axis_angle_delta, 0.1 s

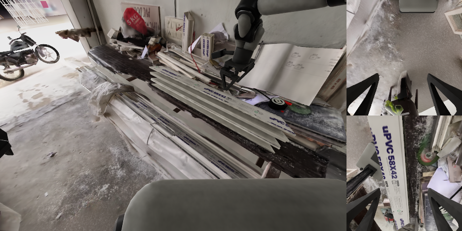R 517 -174 182, 0 1 -100, 68 -74 0, 84. L 183 480 172, 0 0 -100, -100 1 0, 87. Base. Camera 63 61 468, 70 0 -72, -1 -100 -1

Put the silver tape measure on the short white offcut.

right position: -0.4 -4.0 -0.1; rotation: -0.12 0.03 -0.99 4.1; gripper: 8.4
left position: 0.0 0.0 0.0; gripper: 8.8
base: 0.0 0.0 0.0
